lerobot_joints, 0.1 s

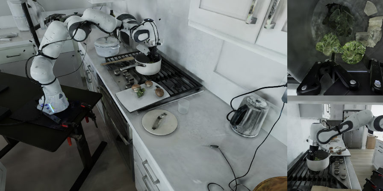R joints 33 36 9 -81 -4 125 -10, 581 488 84, 10 12 -99, -76 64 0, 65. Camera 905 -755 744, -25 76 -61, 95 31 0
{"j1.pos": 32.9, "j2.pos": 35.9, "j3.pos": 8.6, "j4.pos": -80.7, "j5.pos": -4.3, "j6.pos": 124.8, "j7.pos": -9.8, "grip.pos": 75}

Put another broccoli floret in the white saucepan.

{"j1.pos": 32.8, "j2.pos": 35.6, "j3.pos": 8.7, "j4.pos": -80.7, "j5.pos": -4.1, "j6.pos": 124.6, "j7.pos": -9.8, "grip.pos": 74}
